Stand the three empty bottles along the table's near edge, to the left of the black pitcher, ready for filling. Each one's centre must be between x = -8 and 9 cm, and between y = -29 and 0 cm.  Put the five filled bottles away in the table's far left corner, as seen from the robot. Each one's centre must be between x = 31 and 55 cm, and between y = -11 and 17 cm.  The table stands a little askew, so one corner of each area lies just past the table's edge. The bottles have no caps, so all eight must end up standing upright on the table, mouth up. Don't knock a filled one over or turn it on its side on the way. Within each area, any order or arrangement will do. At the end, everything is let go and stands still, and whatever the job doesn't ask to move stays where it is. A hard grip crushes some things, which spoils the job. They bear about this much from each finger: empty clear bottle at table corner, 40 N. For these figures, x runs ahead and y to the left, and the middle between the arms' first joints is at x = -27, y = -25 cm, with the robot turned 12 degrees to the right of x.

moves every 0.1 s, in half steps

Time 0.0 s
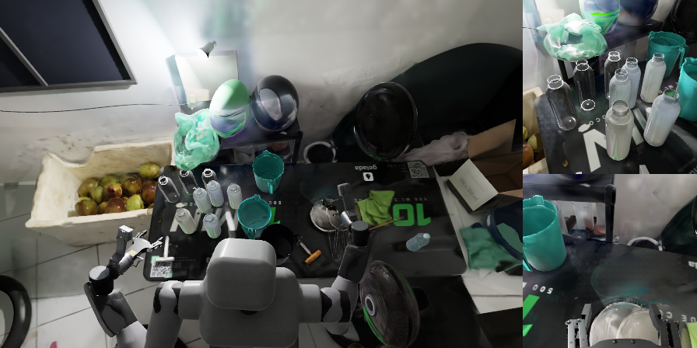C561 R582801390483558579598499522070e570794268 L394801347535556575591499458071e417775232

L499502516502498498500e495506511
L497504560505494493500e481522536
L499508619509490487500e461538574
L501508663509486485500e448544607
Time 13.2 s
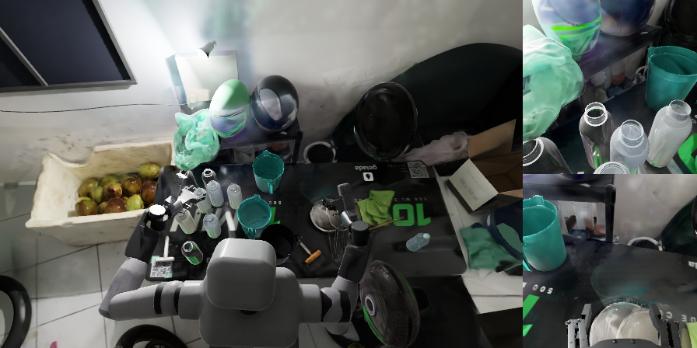C561 R582801390483558579598499522070e570794268 L433812404542558570586500449064e385770278

L507504507500500500460
L502500504500500500460
L500500502500500500460
L500500502500498500467
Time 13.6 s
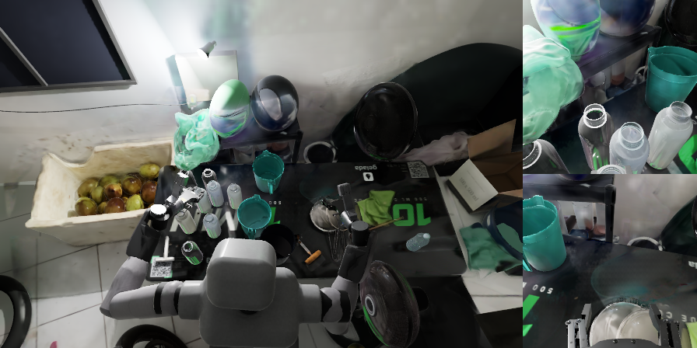C561 R582801390483558579598499522070e570794268 L434812404542558570586500449033e385770279

L500500502500498500467
L500500500500500500467
L500494500
L500488500
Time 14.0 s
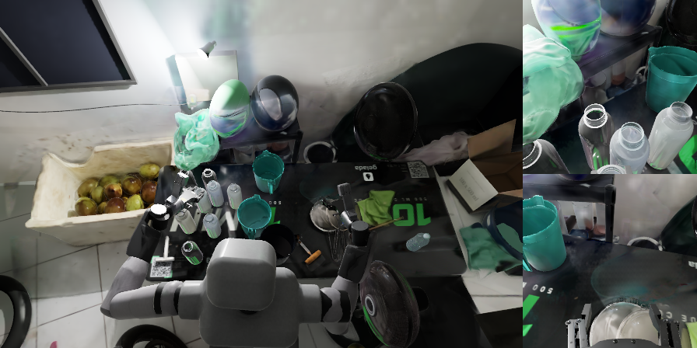C561 R582801390483558579598499522070e570794268 L433812404541558570586500449033e385770279

L500476500
L500466502
L501456506
L499454508
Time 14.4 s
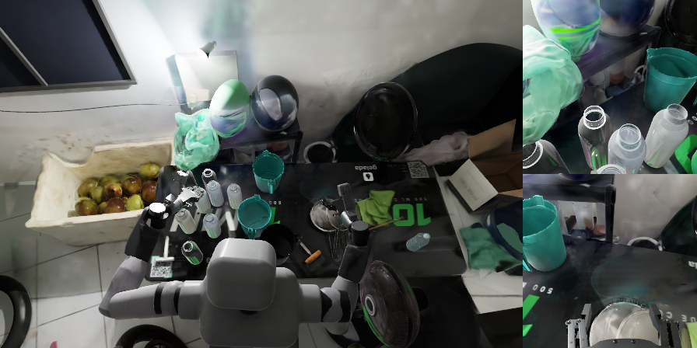C561 R582801390483558579598499522070e570794268 L434808403542559569586499449033e384769279

L499466508
L499476508
L501484506
L501484506
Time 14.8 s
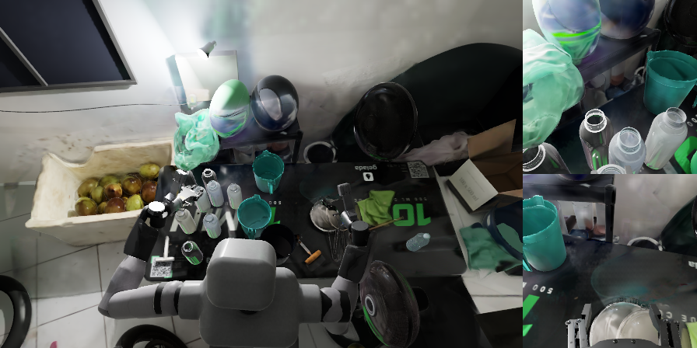C561 R582801390483558579598499522070e570794268 L433806404541559569586499449033e384769279

L501484506
L500488504
L500492504
L500496502
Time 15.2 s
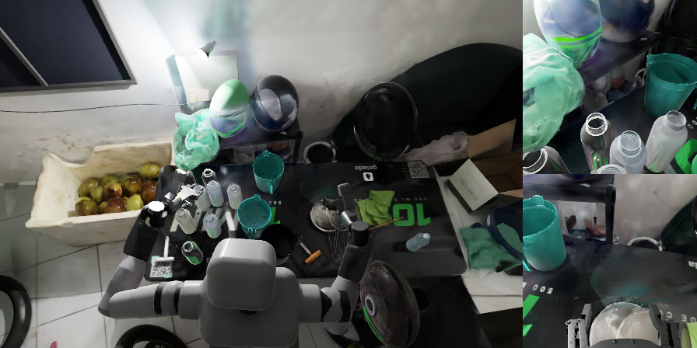C561 R582801390483558579598499522070e570794268 L433805404541558570586500449033e384769279

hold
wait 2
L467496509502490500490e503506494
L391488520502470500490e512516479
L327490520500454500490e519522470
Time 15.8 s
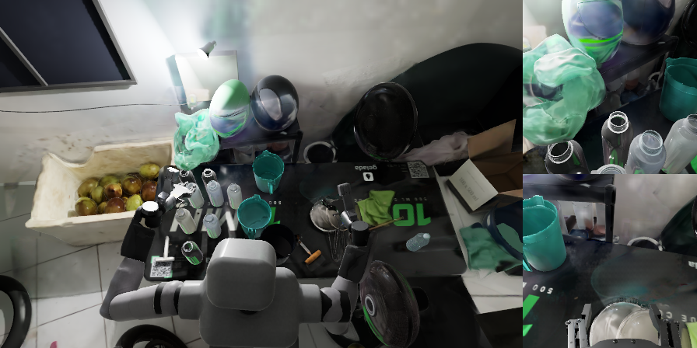C561 R582801390483558579598499522070e570794268 L420803407532557576592500461033e385770277

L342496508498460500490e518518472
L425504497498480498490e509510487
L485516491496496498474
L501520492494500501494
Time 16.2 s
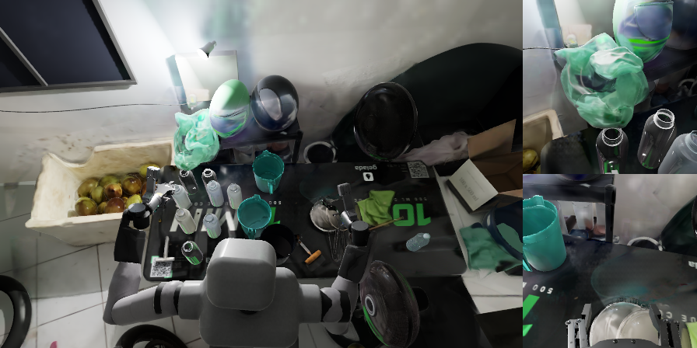C561 R582801390483558579598499522070e570794268 L405800408522556580596500473000e387772274

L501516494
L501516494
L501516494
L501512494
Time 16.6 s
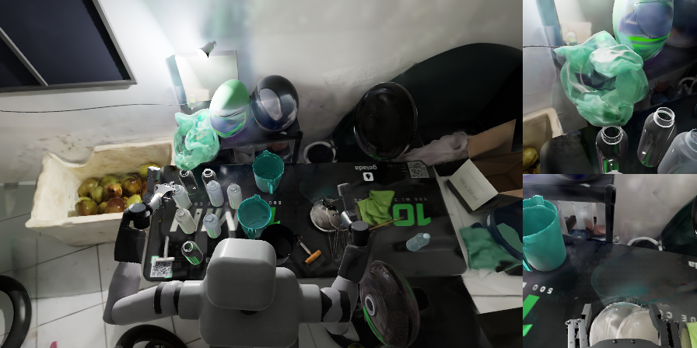C561 R582801390483558579598499522070e570794268 L405801408522557579596500474000e387772274

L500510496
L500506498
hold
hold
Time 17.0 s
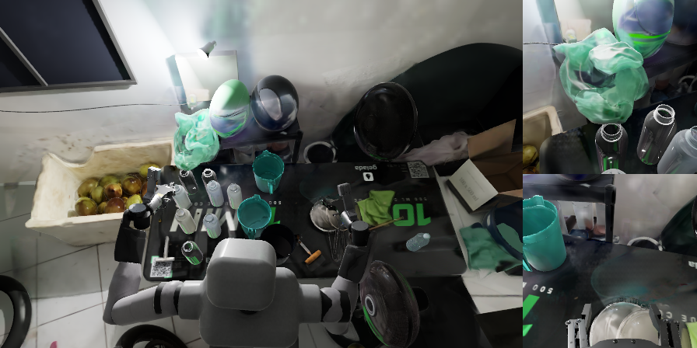C561 R582801390483558579598499522070e570794268 L405802407522558579596500474000e386771273

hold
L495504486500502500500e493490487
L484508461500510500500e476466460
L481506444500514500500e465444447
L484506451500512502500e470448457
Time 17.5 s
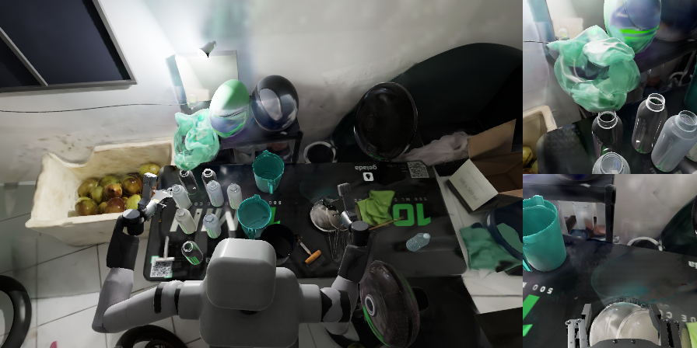C561 R582801390483558579598499522070e570794268 L403803400527557577594500467000e383766268

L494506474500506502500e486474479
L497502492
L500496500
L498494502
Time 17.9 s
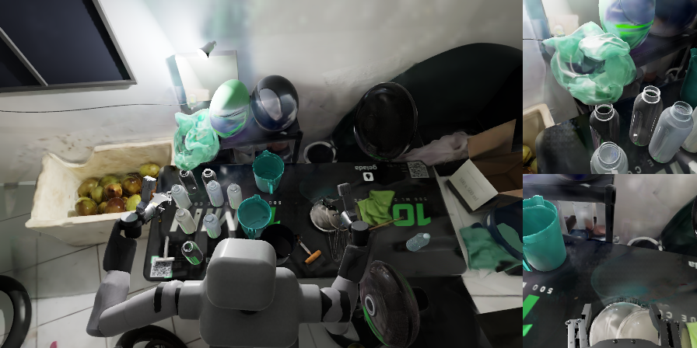C561 R582801390483558579598499522070e570794268 L403804398528558577594500465000e381763265

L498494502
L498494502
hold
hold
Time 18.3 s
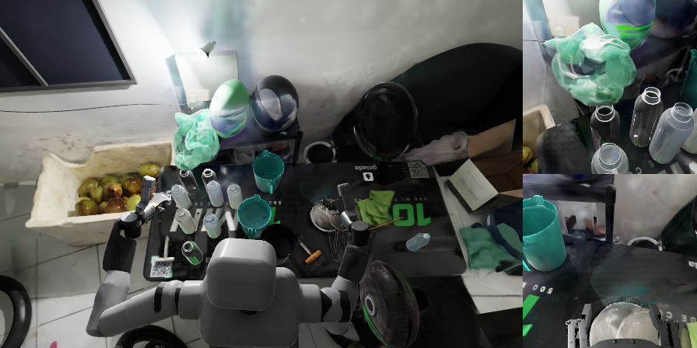C561 R582801390483558579598499522070e570794268 L402804398528557577594500465000e381763265

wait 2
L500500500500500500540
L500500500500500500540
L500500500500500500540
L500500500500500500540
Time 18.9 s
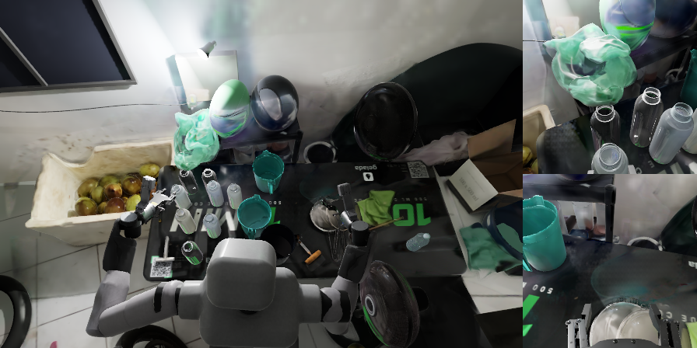C561 R582801390483558579598499522070e570794268 L402804398528557577594500465049e381763265

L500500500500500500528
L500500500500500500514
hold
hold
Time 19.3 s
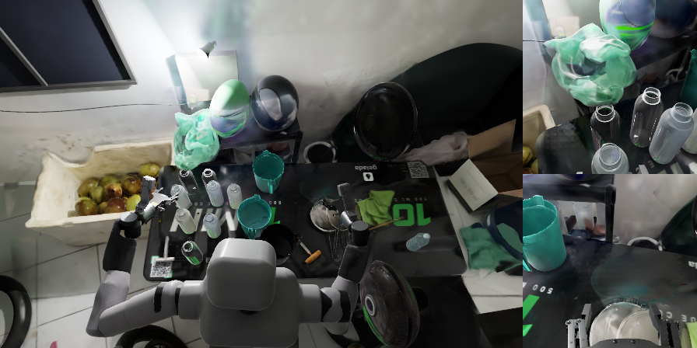C561 R582801390483558579598499522070e570794268 L402804398528557577594500465069e381763266

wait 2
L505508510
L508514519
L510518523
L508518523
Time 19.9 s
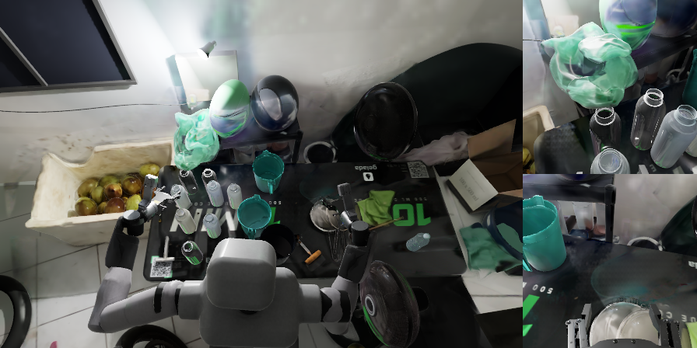C561 R582801390483558579598499522070e570794268 L404806401528557577594500465069e381764269

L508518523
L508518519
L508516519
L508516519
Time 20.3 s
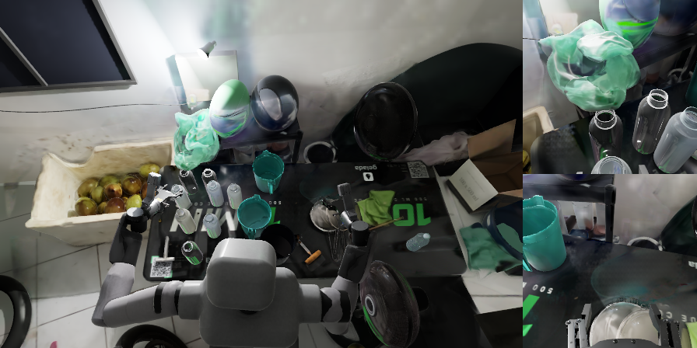C561 R582801390483558579598499522070e570794268 L405809405528557577594500465069e382766273

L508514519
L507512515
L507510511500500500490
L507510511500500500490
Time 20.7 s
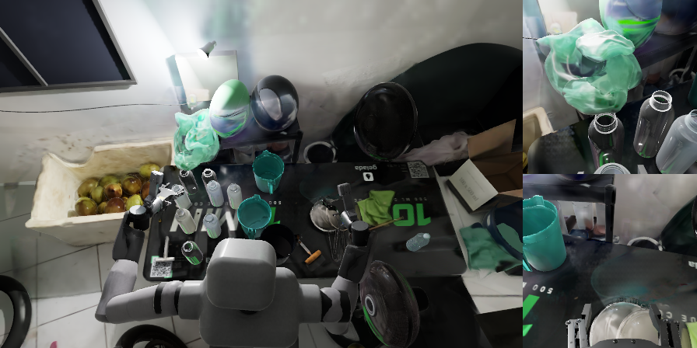C561 R582801390483558579598499522070e570794268 L406811408528557577594501465064e383768276

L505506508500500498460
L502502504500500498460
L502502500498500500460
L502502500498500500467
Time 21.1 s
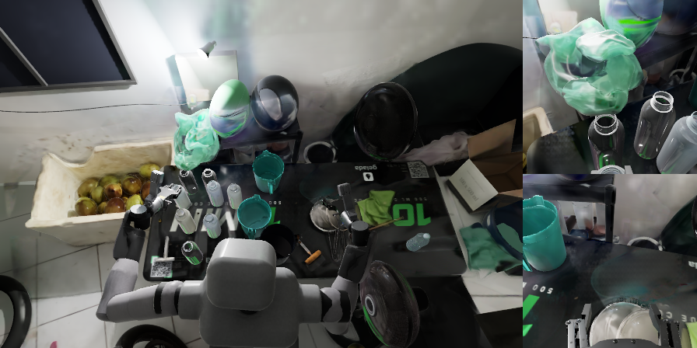C561 R582801390483558579598499522070e570794268 L406812409528557577594500465033e383768276

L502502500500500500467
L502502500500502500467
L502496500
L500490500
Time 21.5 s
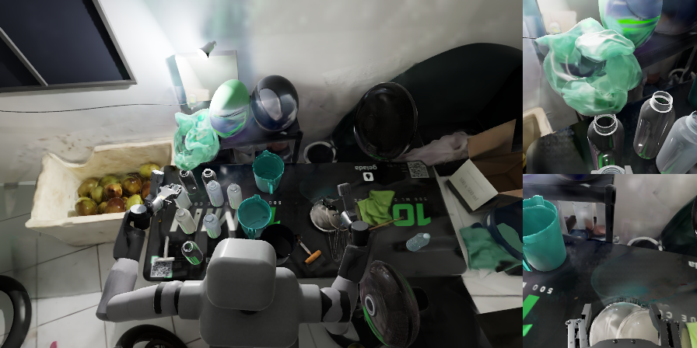C561 R582801390483558579598499522070e570794268 L406812409529558577594500465033e383768277

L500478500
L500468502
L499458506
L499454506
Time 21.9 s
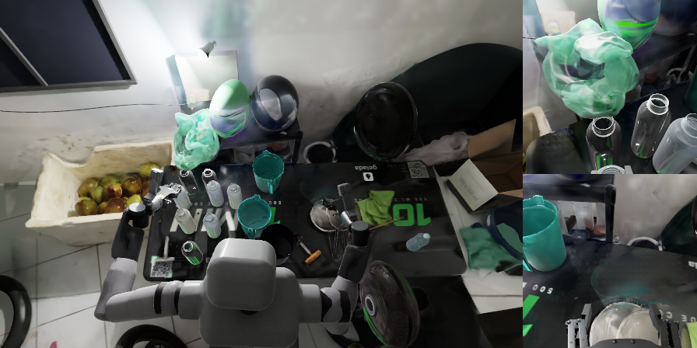C561 R582801390483558579598499522070e570794268 L407808408529559576594499465033e382767277

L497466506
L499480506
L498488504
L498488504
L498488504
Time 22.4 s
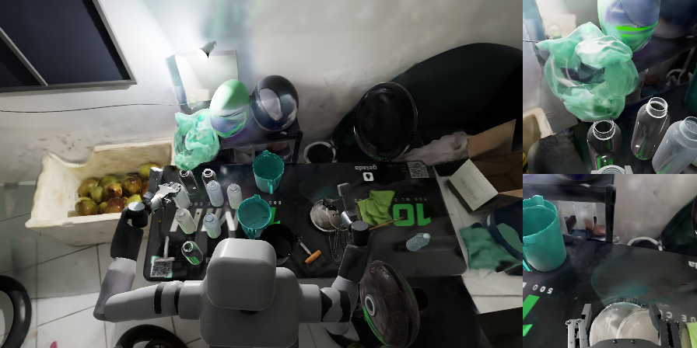C561 R582801390483558579598499522070e570794268 L407806408529559576594500465033e382766277

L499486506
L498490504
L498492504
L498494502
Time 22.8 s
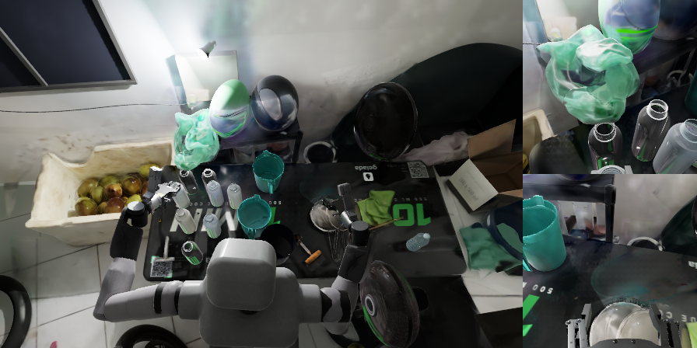C561 R582801390483558579598499522070e570794268 L407805408529558576594500465033e382766277

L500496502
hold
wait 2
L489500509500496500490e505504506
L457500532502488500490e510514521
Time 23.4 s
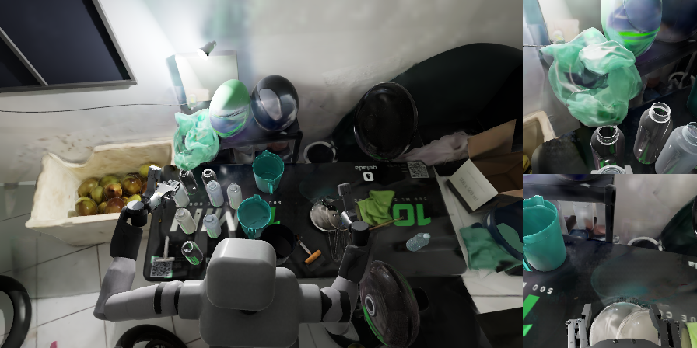C561 R582801390483558579598499522070e570794268 L404804410527557577594500467033e383767279

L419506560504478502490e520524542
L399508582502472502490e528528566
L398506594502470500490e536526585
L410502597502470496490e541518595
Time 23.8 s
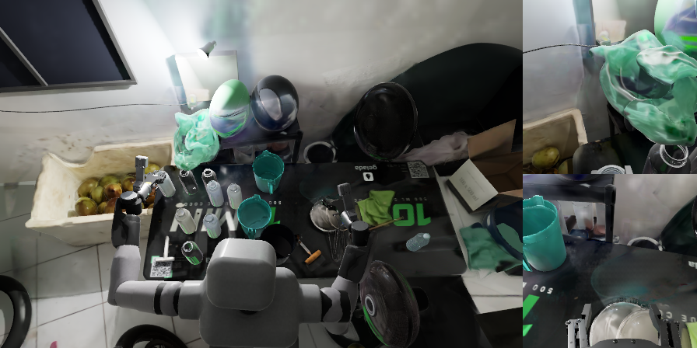C561 R582801390483558579598499522070e570794268 L384806426510556582599503486033e388771291

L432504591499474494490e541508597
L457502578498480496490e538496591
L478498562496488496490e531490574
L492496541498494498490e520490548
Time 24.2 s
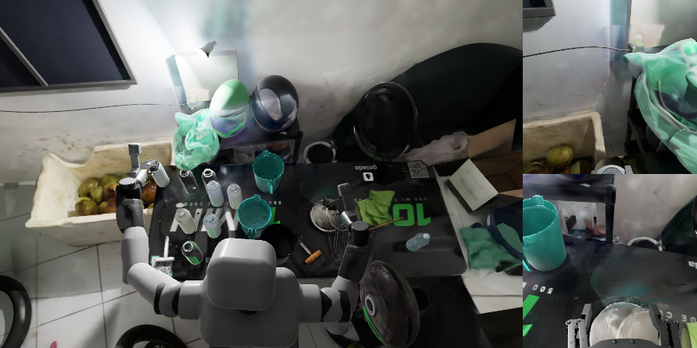C561 R582801390483558579598499522070e570794268 L375806440501557582600500498033e394771306

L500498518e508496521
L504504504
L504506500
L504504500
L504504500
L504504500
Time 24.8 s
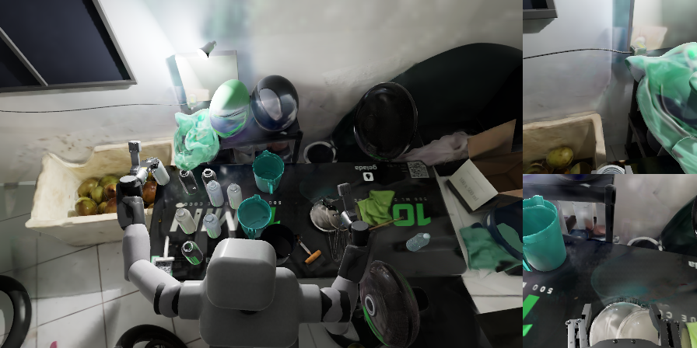C561 R582801390483558579598499522070e570794268 L375806442501557582600500499033e395771309

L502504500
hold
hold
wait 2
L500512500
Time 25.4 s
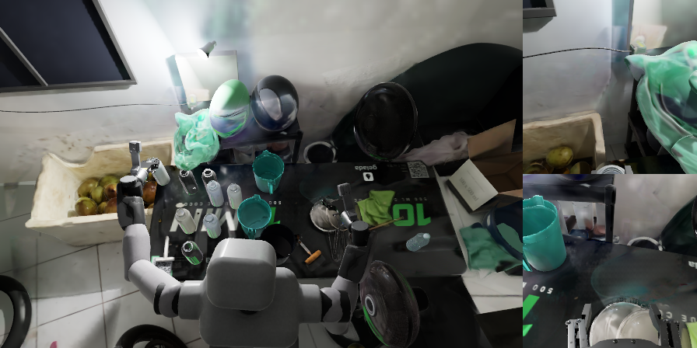C561 R582801390483558579598499522070e570794268 L375806442501557582600500499033e396771309

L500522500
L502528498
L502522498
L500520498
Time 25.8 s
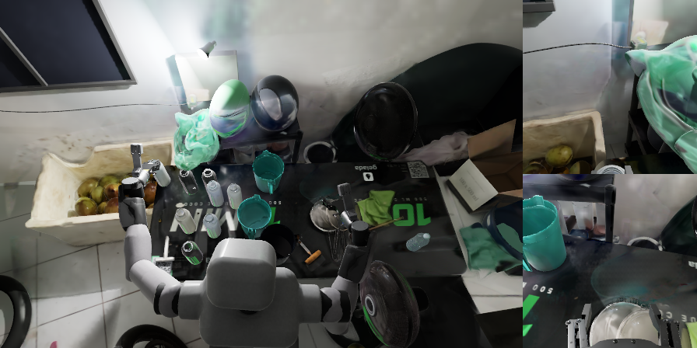C561 R582801390483558579598499522070e570794268 L375810442500557582600500499033e396772309

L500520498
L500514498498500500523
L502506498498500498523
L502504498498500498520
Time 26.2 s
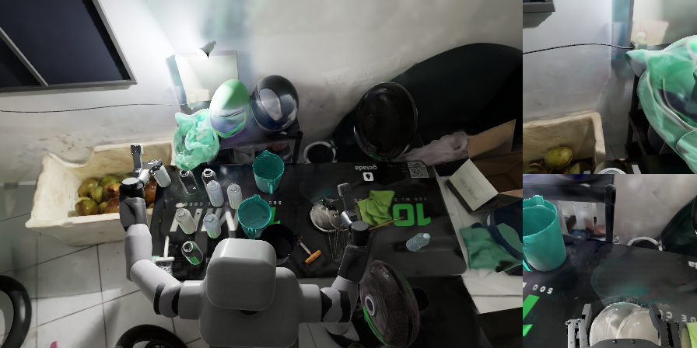C561 R582801390483558579598499522070e570794268 L375811442501557582600500499053e397772309

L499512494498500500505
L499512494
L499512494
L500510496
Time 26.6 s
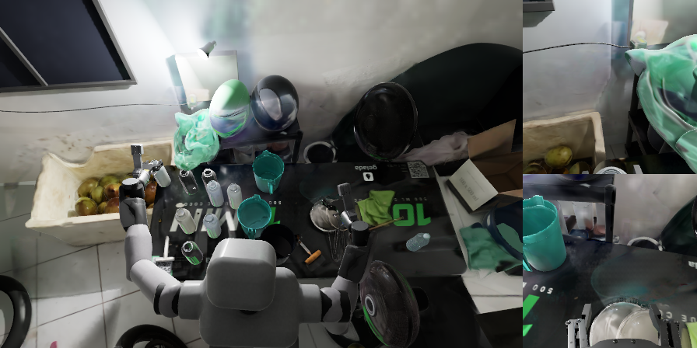C561 R582801390483558579598499522070e570794268 L375811442501557582600500499056e397772309

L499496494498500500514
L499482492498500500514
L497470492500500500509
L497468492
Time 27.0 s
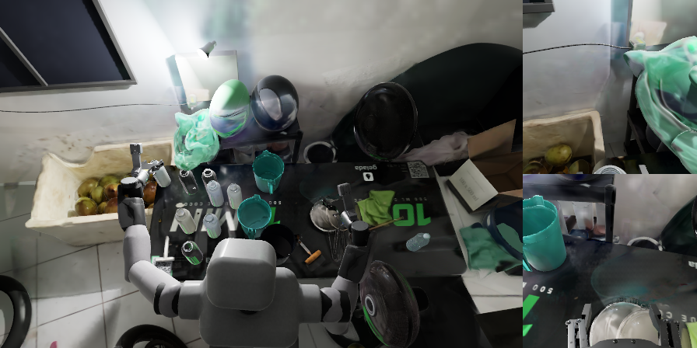C561 R582801390483558579598499522070e570794268 L376808441501558582600500499069e396771308

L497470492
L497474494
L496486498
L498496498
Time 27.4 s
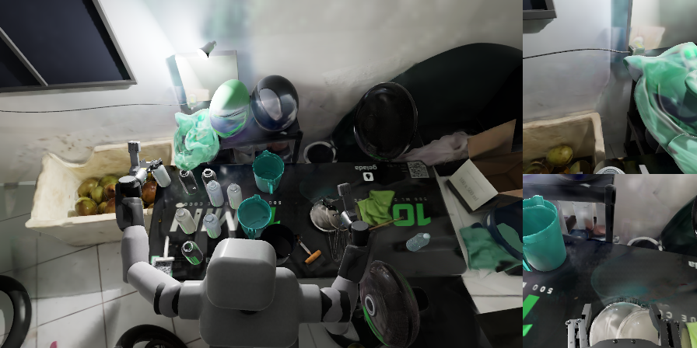C561 R582801390483558579598499522070e570794268 L375804440501558582600500499069e394771307

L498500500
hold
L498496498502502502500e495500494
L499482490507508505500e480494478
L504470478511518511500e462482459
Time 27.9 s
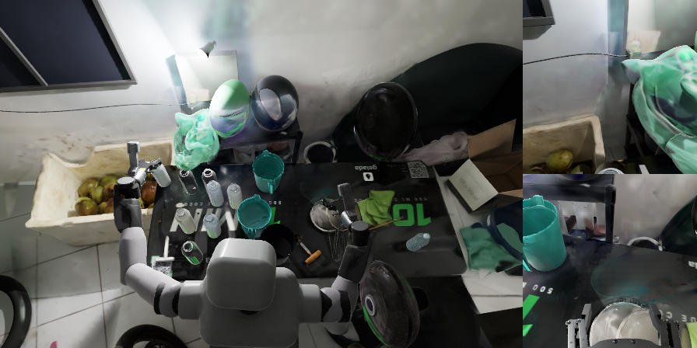C561 R582801390483558579598499522070e570794268 L376801439503554584600502495069e391769304

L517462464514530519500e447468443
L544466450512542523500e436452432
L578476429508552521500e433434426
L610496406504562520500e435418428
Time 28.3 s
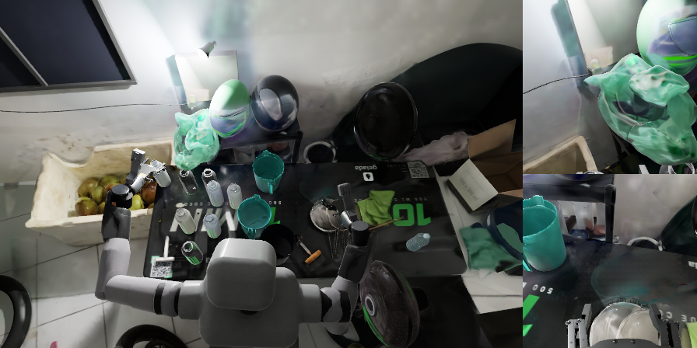C561 R582801390483558579598499522070e570794268 L388792428525547585592517464069e380759291

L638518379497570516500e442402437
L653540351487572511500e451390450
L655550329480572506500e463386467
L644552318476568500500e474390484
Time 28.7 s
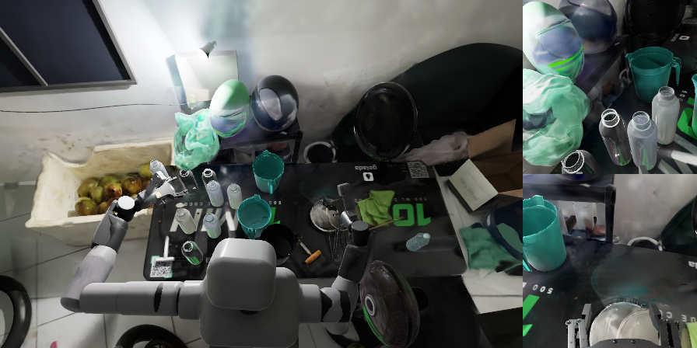C561 R582801390483558579598499522070e570794268 L420797398560554559561516423069e370738282

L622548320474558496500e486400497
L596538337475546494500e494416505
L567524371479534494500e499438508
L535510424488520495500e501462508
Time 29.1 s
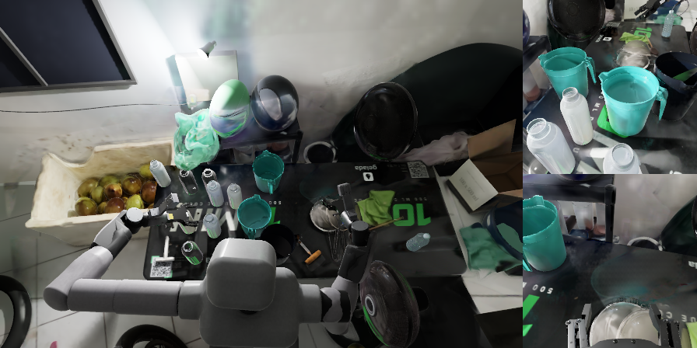C561 R582801390483558579598499522070e570794268 L437803370576557530536502407069e369723282

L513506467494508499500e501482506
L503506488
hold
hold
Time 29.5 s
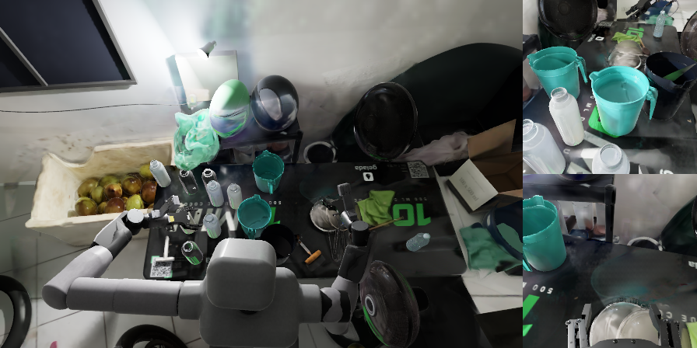C561 R582801390483558579598499522070e570794268 L438803367577557528534500406069e369722283

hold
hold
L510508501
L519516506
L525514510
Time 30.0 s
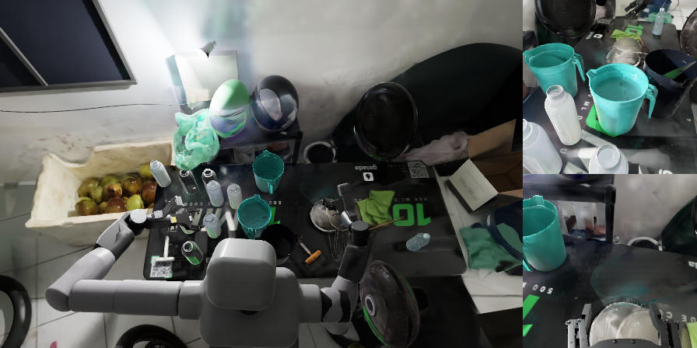C561 R582801390483558579598499522070e570794268 L441806367577558527533499406069e369727282

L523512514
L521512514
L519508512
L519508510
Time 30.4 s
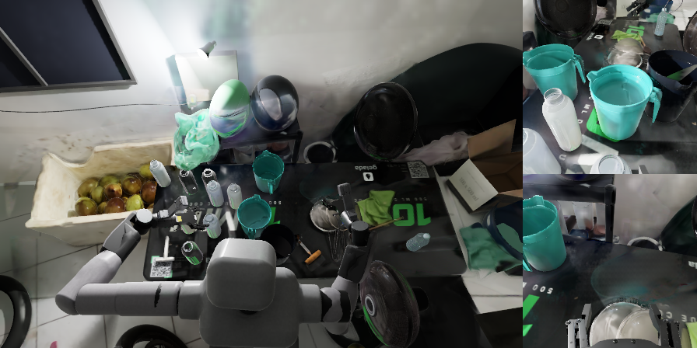C561 R582801390483558579598499522070e570794268 L445809369577558527533500406069e370737280

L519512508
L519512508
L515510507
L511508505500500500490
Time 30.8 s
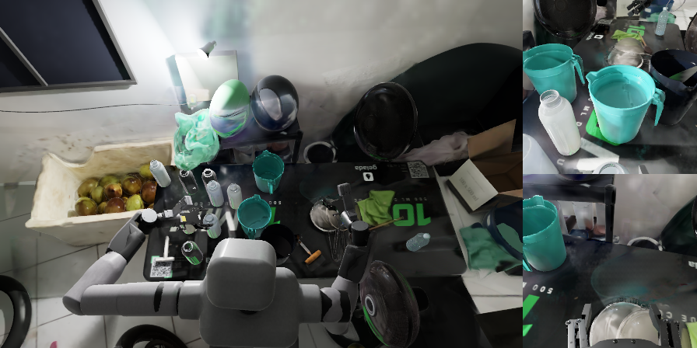C561 R582801390483558579598499522070e570794268 L448811370577557527533500406068e371743280

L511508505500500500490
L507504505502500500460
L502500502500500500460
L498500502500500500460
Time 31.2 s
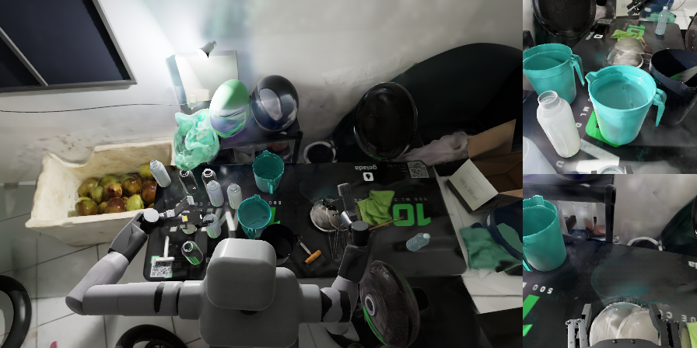C561 R582801390483558579598499522070e570794268 L450812370577557527533500406034e372745281

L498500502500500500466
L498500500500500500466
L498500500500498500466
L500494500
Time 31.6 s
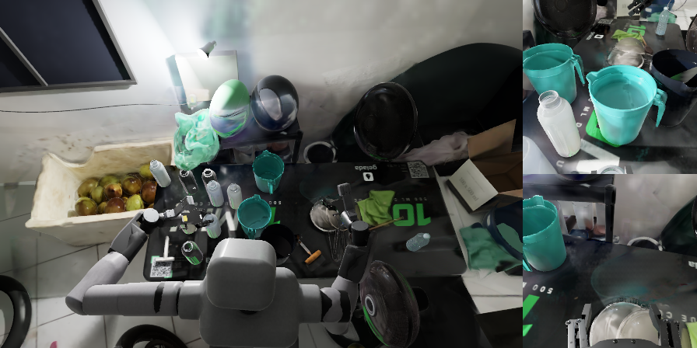C561 R582801390483558579598499522070e570794268 L449812371577557527534500406034e372745281

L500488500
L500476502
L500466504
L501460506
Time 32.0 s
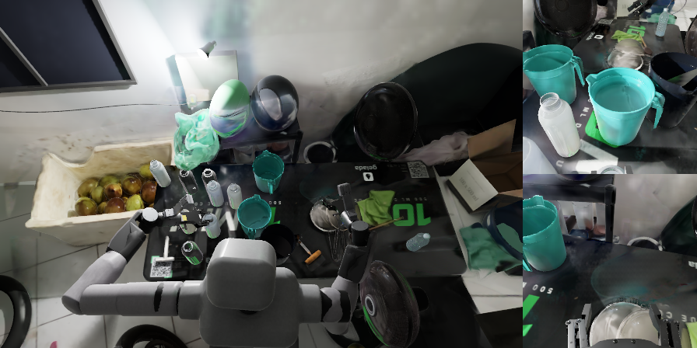C561 R582801390483558579598499522070e570794268 L449809370577558527534499406034e371742281

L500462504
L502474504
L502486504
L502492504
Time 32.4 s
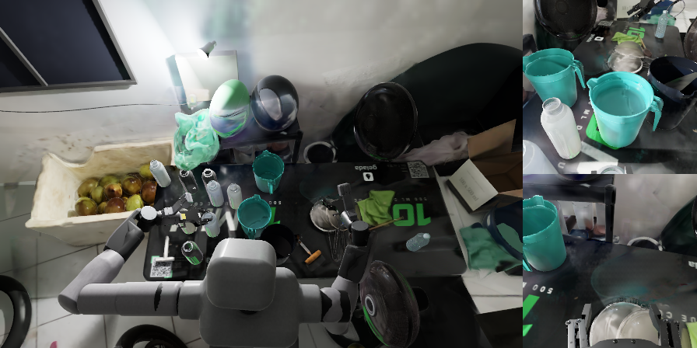C561 R582801390483558579598499522070e570794268 L449806370577558527534499406034e370738281

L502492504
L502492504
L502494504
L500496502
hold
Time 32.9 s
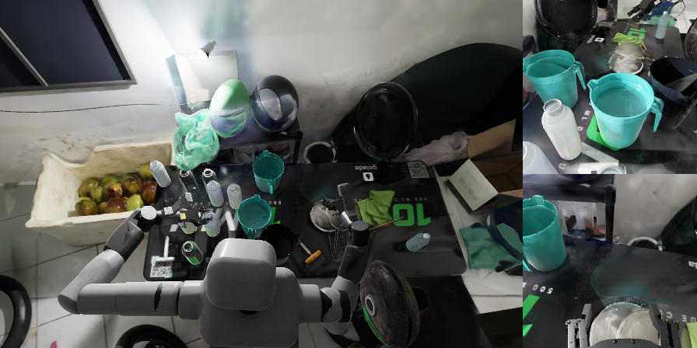C561 R582801390483558579598499522070e570794268 L449805370577558527534499406034e370739281

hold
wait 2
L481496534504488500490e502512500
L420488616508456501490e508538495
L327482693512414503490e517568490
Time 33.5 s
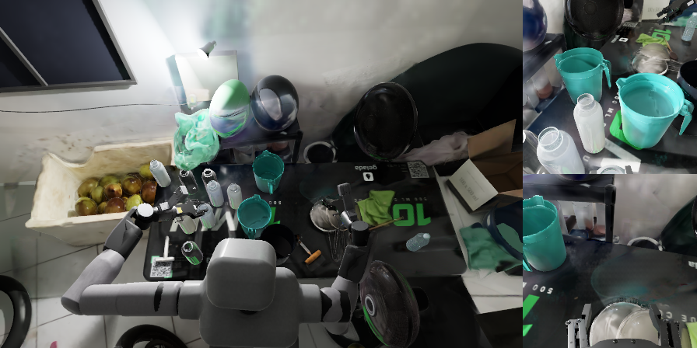C561 R582801390483558579598499522070e570794268 L438804386568557546554503416034e371743280

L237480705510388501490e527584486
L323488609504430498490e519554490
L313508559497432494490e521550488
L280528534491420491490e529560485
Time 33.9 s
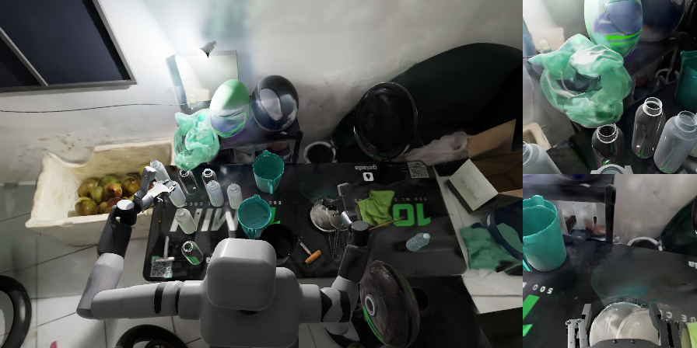C561 R582801390483558579598499522070e570794268 L395803409530556577592503461034e376755278

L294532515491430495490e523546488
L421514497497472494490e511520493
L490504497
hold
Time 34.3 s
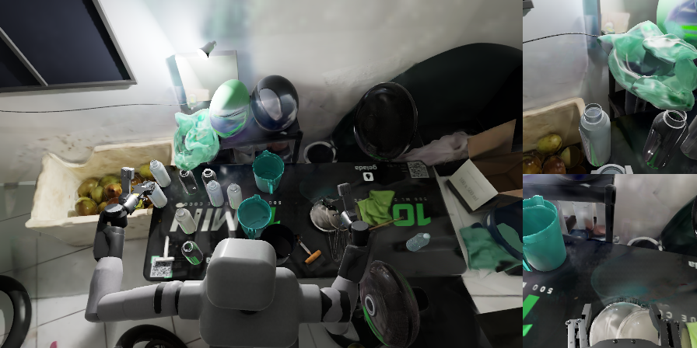C561 R582801390483558579598499522070e570794268 L377806410515558580598500482034e378760276

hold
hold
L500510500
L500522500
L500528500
